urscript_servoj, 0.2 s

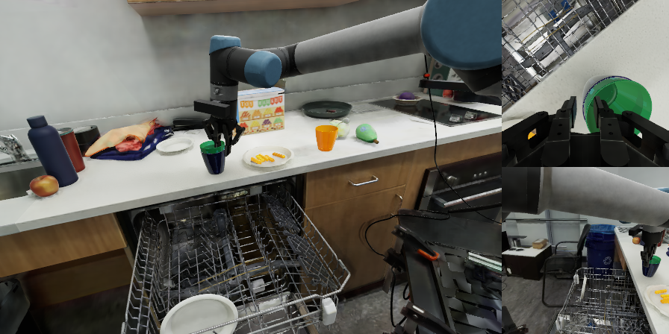R joints -199 -45 55 -108 -87 -111, 822 -131 85, 16 1 -99, 99 3 16, 22. Camera 444 457 366, 39 -80 -45, -91 -41 -7
servoj([-3.4779, -0.7910, 0.9656, -1.8926, -1.5161, -1.9367])
rq_move(190)

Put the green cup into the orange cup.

servoj([-3.4786, -0.7965, 0.9544, -1.8761, -1.5160, -1.9373])
rq_move(189)
